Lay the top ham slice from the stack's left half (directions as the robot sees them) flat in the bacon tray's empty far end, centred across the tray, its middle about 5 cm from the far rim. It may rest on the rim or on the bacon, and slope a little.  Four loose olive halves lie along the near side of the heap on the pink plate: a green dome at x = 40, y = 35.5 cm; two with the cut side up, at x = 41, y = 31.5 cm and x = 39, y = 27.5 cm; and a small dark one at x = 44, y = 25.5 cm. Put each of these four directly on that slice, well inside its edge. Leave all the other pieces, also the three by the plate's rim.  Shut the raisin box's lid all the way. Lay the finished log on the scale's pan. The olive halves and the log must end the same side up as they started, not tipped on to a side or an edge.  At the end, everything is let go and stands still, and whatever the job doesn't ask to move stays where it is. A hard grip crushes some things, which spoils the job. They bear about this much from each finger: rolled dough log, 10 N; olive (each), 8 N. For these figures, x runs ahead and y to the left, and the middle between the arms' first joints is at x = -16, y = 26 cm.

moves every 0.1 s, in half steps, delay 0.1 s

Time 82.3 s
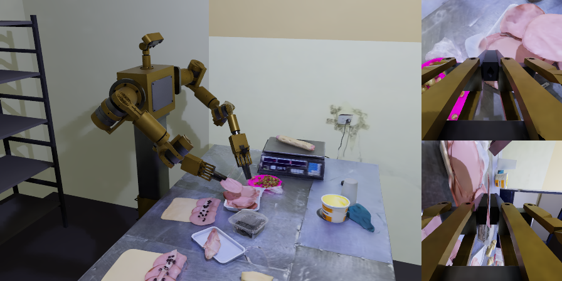C520 R519699665588528462526404489003e455659638 L550703683525579444408501460000e528644803

R499484398503518503500 L492460601e541514585
R501486397503520503500 L491462612
R501486396501522502500 L489472617506496504500
R501488396501520502500 L490480619511492507500
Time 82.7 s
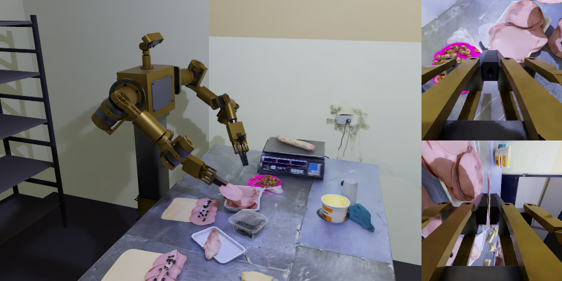C520 R519696644581531451527405484003e458656627 L548694705525580445408500460000e536646818

R499490396503520503500 L491484616517488511500
R498492394503520503500 L489492617523484515500
R501494396503520501500 L490492614523482515500
R500494394501520502500 L489494612523484515500
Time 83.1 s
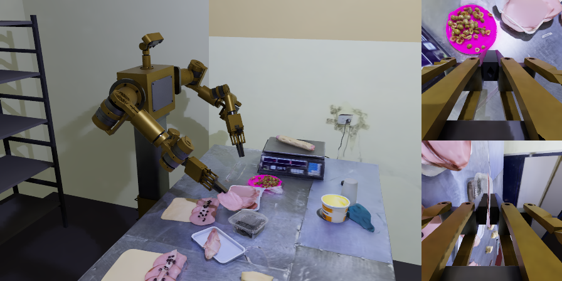C520 R518695622572534440527406478003e457652614 L544693732521589460413498450000e539644824

R498496394501520502500 L490496614523484515500
R497498393503520501500 L490496614522482513500e505500513
R496504393503520501500 L490496603519484512500e502504512
R496506393503520501500 L487500588517488513500
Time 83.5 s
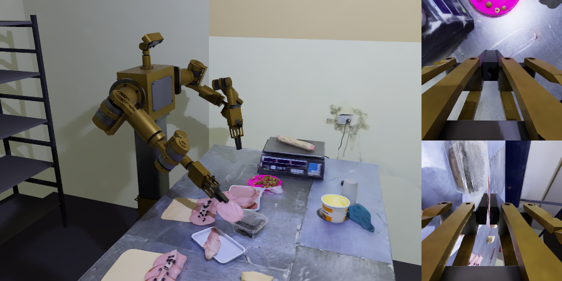C520 R518695601563537431525407473003e455648601 L542693757515597479421499439000e542642827

R496512395501520502500 L495500568514490510500
R496516395501522502500 L496498548509492507500
R496520400503520501500 L498500524505496502500
R494520402503520501500e484478461 L501500504
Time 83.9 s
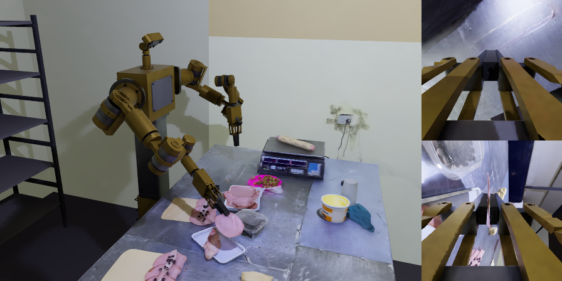C520 R518698580552539424522408468003e450644591 L540693770509599489425499434000e542642830

R493518422501516502500e488482472
R497510444500510500500
R499506473
R498500490
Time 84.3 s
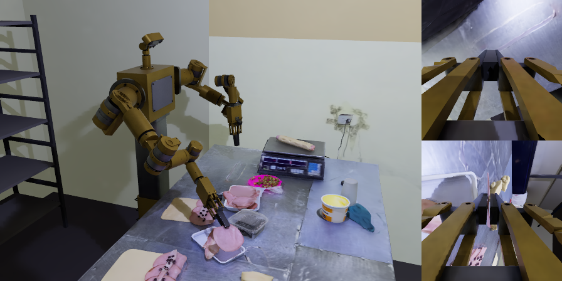C520 R517702566544541420520409465003e448642586 L540693770509599489425500433000e542642830

hold
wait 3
R500510500
R499520498
R497524497
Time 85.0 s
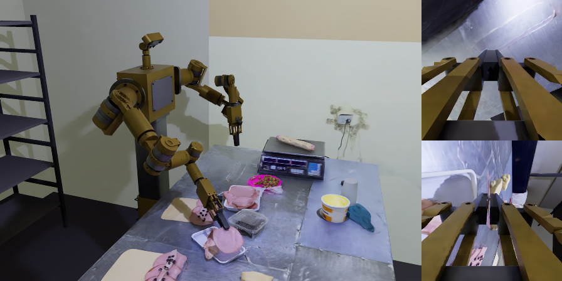C520 R517703565544541420519409464003e447642585 L540693770509599489425500433000e543642830

R497526499
R498526501
R497526499
R497526499
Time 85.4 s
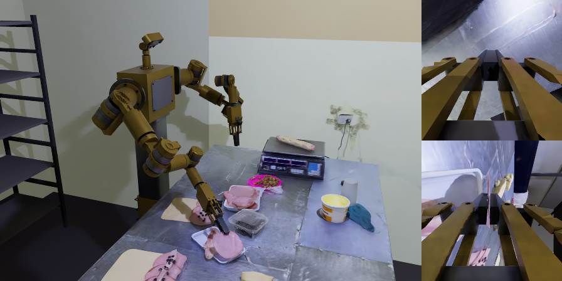C520 R517708565543541420519409464003e446645586 L540693770509599489425500433000e543642830

R497526499
R498516501
R498504501
hold
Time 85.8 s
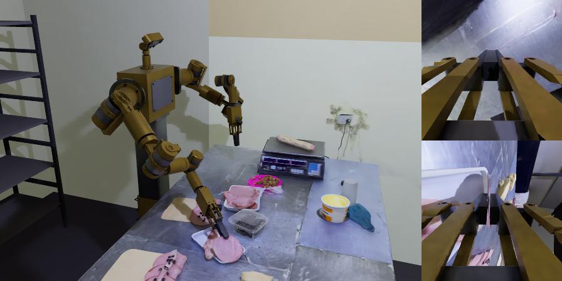C520 R517712565543541420519409464003e445646587 L540693770509599489425500433000e543642830

hold
R502500499500500500522
R500500500500500500522
R500500500500500500515
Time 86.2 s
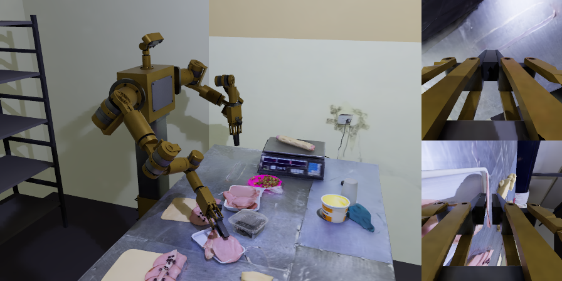C520 R517712565543541420519409464016e445646587 L540693770509599489425500433000e543642830

hold
hold
hold
hold
R500502500510500505500
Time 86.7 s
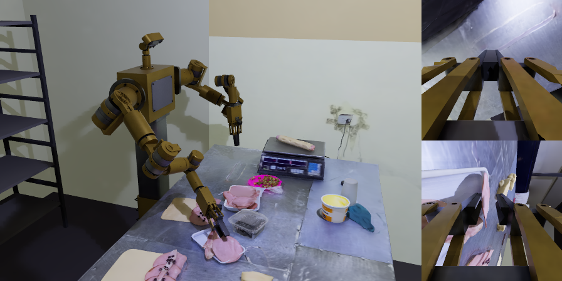C520 R517712565543541420519409464024e445646587 L540693770509599489425500433000e543642830

R500504500519500510500
R502496495524502513500
R502498495531502514500
R501494496522502509500
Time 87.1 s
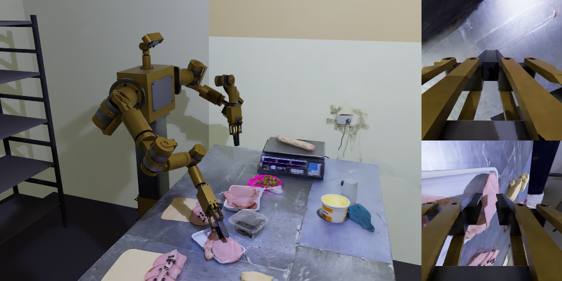C520 R516715566539557428528418450024e445641582 L540693770509599489425500433000e543642830

R497492497512502504500
R494496513
R490494519
R488498526
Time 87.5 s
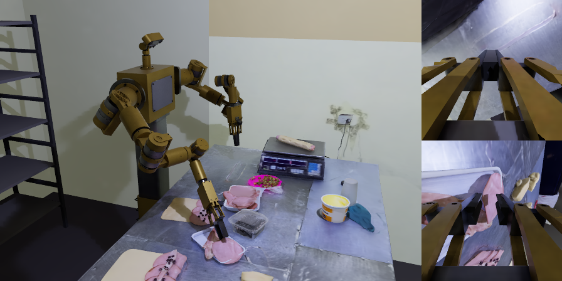C520 R515714567536565433530424443024e443636578 L540693770509599489425500433000e543642830

R488498526
R491488522
R493476517
R498464511
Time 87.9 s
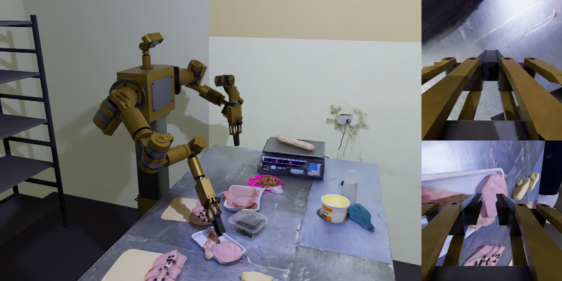C520 R512712572536565433530424443024e445637579 L540693770509599489425500433000e543642830

R500458506
R503474501
R504492499
hold
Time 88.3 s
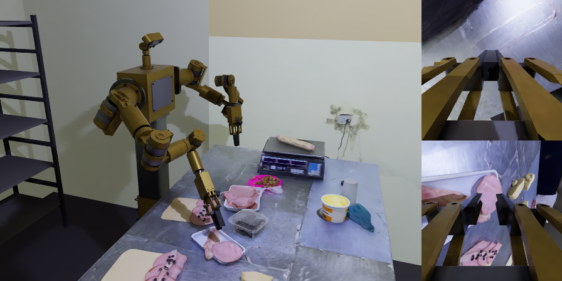C520 R512706573536565433530424443024e446634579 L540693770509599489425500433000e543642830

hold
R506496517501498497506
R510492535504496494506
R521486563510494486500
R527484582513492483500
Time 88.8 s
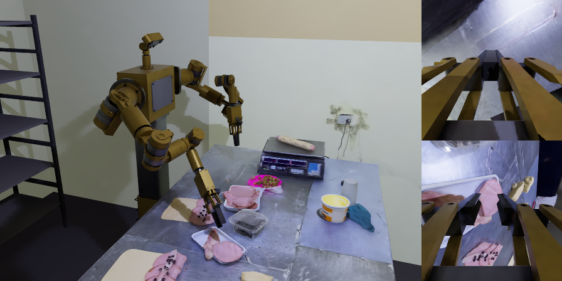C520 R513705578540565435528424442029e447635580 L540693770509599489425500433000e543642830

R532484601517490481500
R535484615520490478500
R535488619522488479500e529502534
R533492622526488482500e528496530
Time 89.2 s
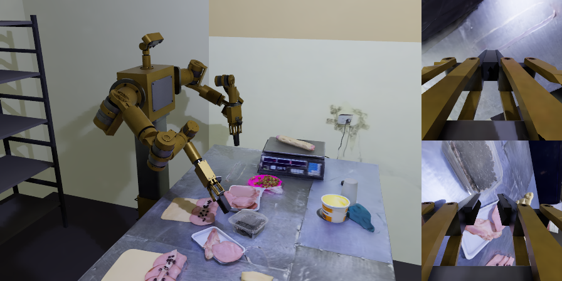C520 R520701599554565447521428433029e451638586 L540693770509599489425500433000e543642830

R538488618524488483500
R537494621524488483500
R535498619526488484500
R533502620526488484500e514512533
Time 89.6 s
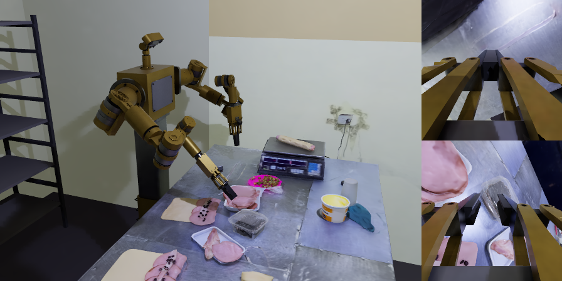C520 R529699625566566464518439423029e456639593 L540693770509599489425500433000e543642830

R534504617528490490500e518506532
R535506619528488494500
R533506616530490495500
R531510616531490497500
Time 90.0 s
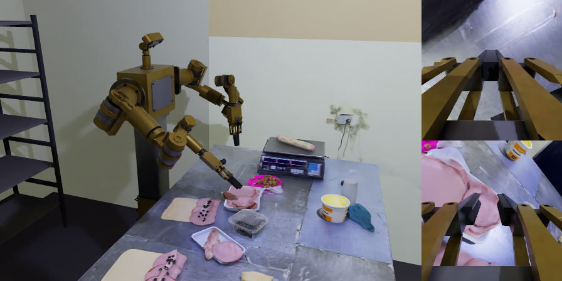C520 R536700651574566484521456413029e458642599 L540693770509599489425500433000e543642830

R532512614533490497500
R531514614535490496500e497516516
R530520613530490500500e503514526
R532524612525490504500
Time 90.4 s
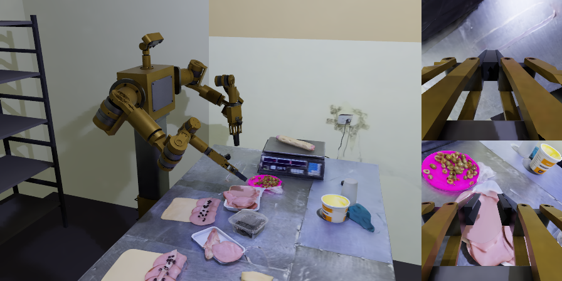C520 R544702676576565507527479406029e458646604 L540693770509599489425500433000e543642830

R530530606525492506500
R529534598525492506500
R528540571517494505500
R528544547510496503500
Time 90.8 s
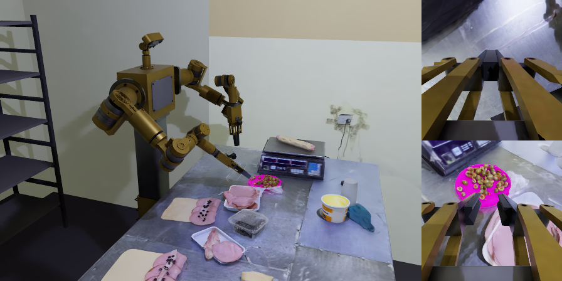C520 R551708698573564524534497406029e458650611 L540693770509599489425500433000e543642830

R524540532
R521536516
R512520509
R501506504
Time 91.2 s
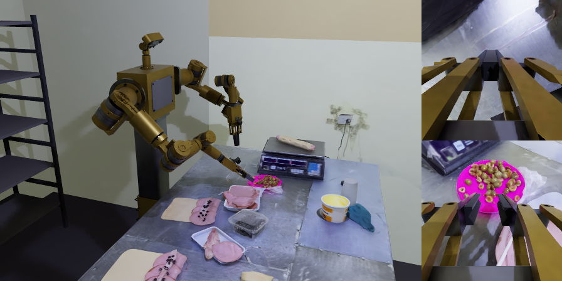C520 R556716703572564527535500406029e458653616 L540693770509599489425500433000e543642830

hold
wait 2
R504510501500500500493
R509520501500500500493
R510520503500500500495
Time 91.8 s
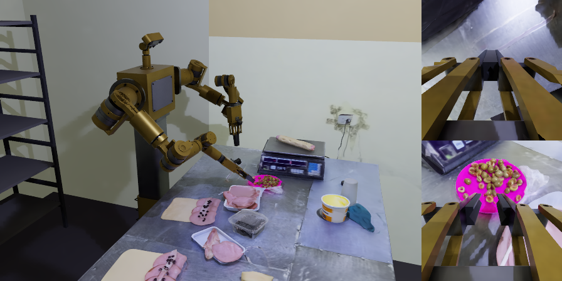C520 R557717704572564527535500406025e458653617 L540693770509599489425500433000e543642830

R508518504
R512508504
R515500505
R515502507
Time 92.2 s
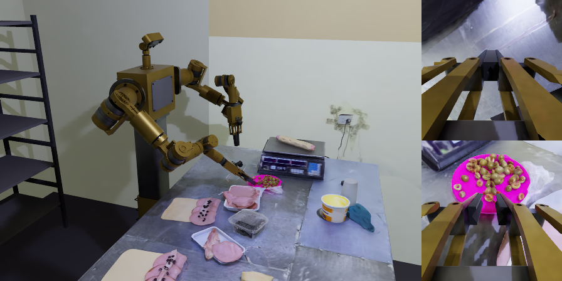C520 R559721704572564527535500406022e458654619 L540693770509599489425500433000e543642830

R513502506
R508502504
hold
hold
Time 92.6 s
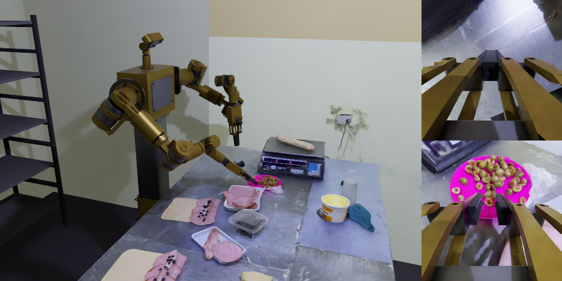C520 R561721705572564527535500406022e459654621 L540693770509599489425500433000e543642830

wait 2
R503500501
R505502502
R508502504
R508502504
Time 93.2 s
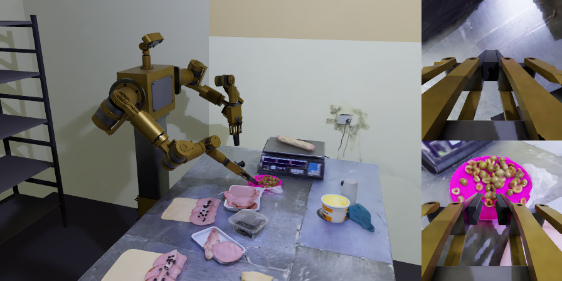C520 R562721705572564527535500406022e459653621 L540693770509599489425500433000e543642830

R505502502
hold
hold
hold
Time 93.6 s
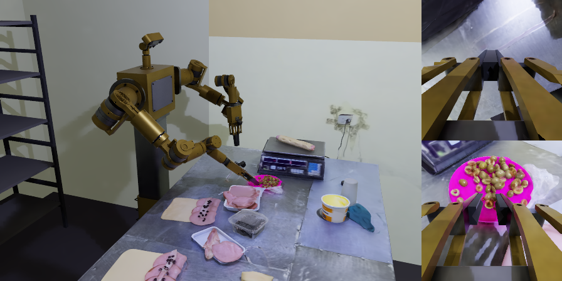C520 R562722706572564527535500406022e459653622 L540693770509599489425500433000e543642830

R500500500498500501493
R500500500500500500493
R500500500500500500495
hold
hold
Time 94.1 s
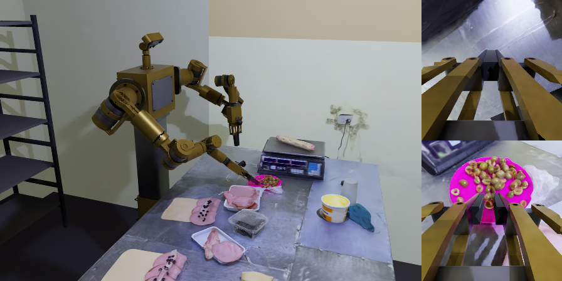C520 R563721706572564527535500406016e459653622 L540693770509599489425500433000e543642830

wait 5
R498492501
R498482501
R495474498
R494466496
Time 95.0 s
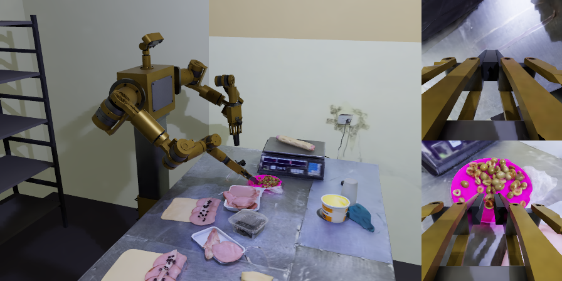C520 R562719706571565527535500406016e460652622 L540693770509599489425500433000e543642830

R494464496
R494464496
R497478499
R502492499
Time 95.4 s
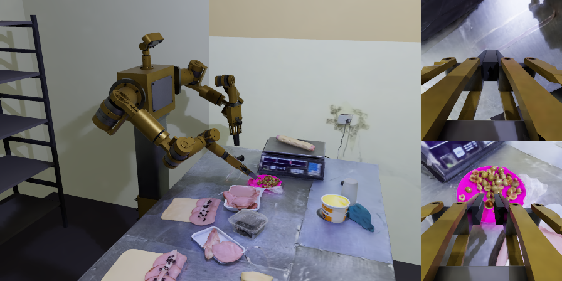C520 R560713705571565527535500406016e461650619 L540693770509599489425500433000e543642830

hold
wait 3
R494492483500506500500 L505504483495496493519
R490486467500510500500 L512510468491492488519
R484480444500516500500 L512514457490488484516
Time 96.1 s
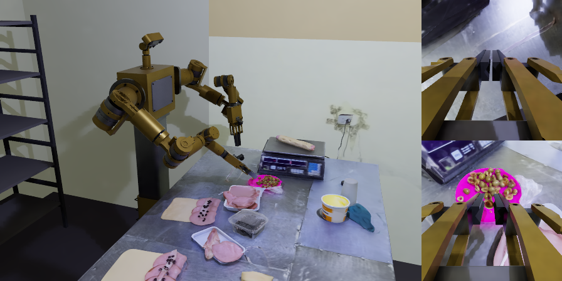C520 R560711703572565524532500405016e461650618 L543693768514598487428501431010e542642829

R477474423500522500500 L515514448488484479500
R470472405500528500500 L512512445488486479500
R467472391500532500500 L510512445489488483500
R466478389500532500500 L514506444488490483500
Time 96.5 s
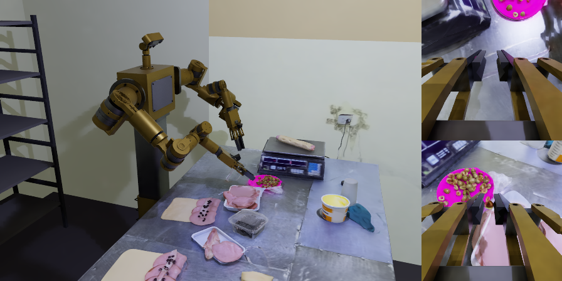C520 R554705685575565510513500401016e458650612 L547695757530593481437504422018e538646825

R468484386499534498500 L514500444486488484500e470524470
R465488385499534498500e479512476 L514500444485486482500e466528470
R463494386500534500500 L509506442485488482500
R463498386500534500500 L511508443485490482500
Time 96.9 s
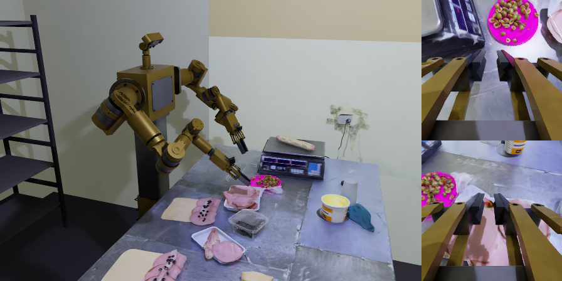C520 R547702660576564490487500401016e455652606 L551695745545585474446503416018e533650819

R463498386500534500500 L515510446485488482500
R465500385500534500500 L513518448486488484500
R464502383498534501500 L511526447486490484500e464532488
R462504384498536501500e492484467 L511532454484490485500e462534495
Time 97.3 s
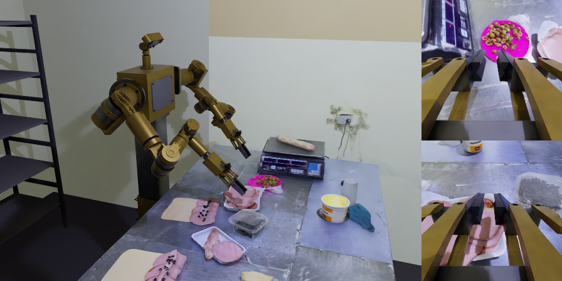C520 R539701635571564470461500408016e451652600 L555696732559575469454498411018e528654815

R462504384500536500500e493480464 L508538457484490486500
R468500382498534501500 L514542461486492486500
R465504381498534501500 L514544461486492486500
R462508382500536500500 L517548470492494490500
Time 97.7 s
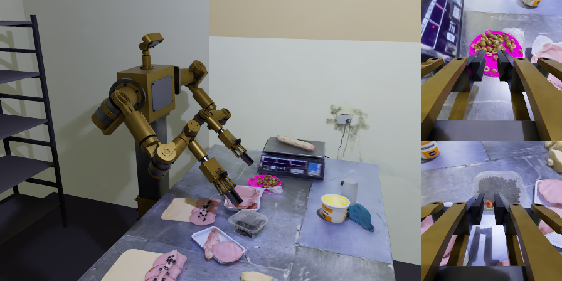C520 R532702610560564453438500422016e449650594 L558703722569563464461491408018e522659814

R461512380500536500500 L520550472496498495500
R462516382498536501500 L525540480
R461518380499534503500e482484468 L521534488
R465520396501530502500e482484468 L513518495
